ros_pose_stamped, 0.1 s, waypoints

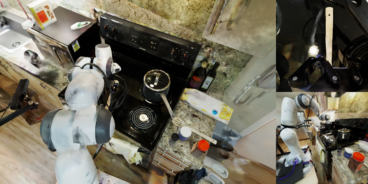R 568 199 118, -20 -3 -98, -14 99 0, 43. Camera 73 -178 990, 53 19 -82, 32 -95 -1
pose: {position: {x: 0.5676, y: 0.1993, z: 0.1184}, orientation: {x: 0.071, y: -0.992, z: 0.009, w: 0.104}}
gripper: {position: 0.0426}

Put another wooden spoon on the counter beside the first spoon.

pose: {position: {x: 0.5678, y: 0.2003, z: 0.0804}, orientation: {x: 0.073, y: -0.993, z: 0.008, w: 0.098}}
gripper: {position: 0.0422}
